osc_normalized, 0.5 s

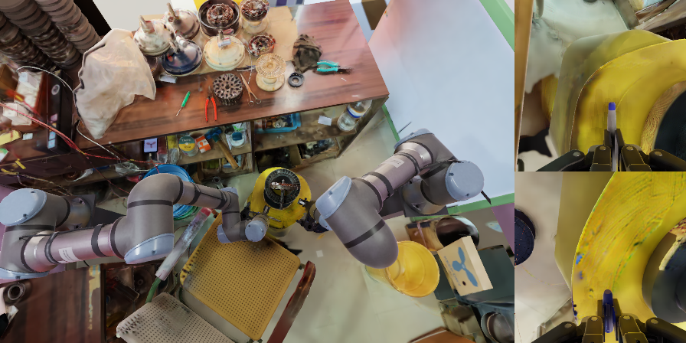R 56 -280 -290, 43 13 -90, 39 87 31, 11. L 2 -71 -292, 33 -16 -93, 83 -41 36, 7. Camera -178 -29 962, 31 -1 -95, -6 -100 0

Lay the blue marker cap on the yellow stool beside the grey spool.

[0.012, 0.000, -0.025, 0.000, 0.000, 0.000, 0.99, 0.013, -0.008, -0.027, 0.000, 0.000, 0.000, 0.99]
